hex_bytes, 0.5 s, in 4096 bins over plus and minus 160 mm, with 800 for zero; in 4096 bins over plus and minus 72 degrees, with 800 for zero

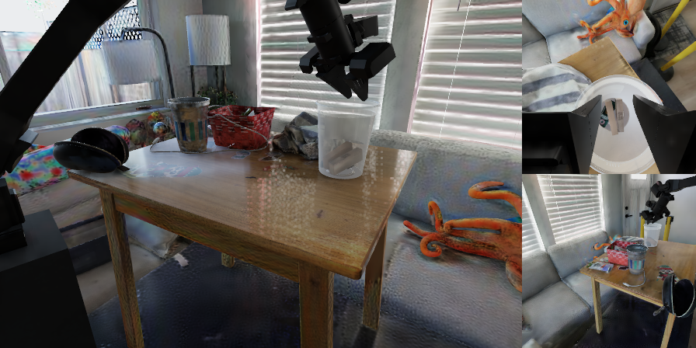R 175 77 594, 50 83 25, 45 -1 -89, 37. Camera 229, 0 37 93, 100 1 0

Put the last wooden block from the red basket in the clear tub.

7794A66609347D2497909
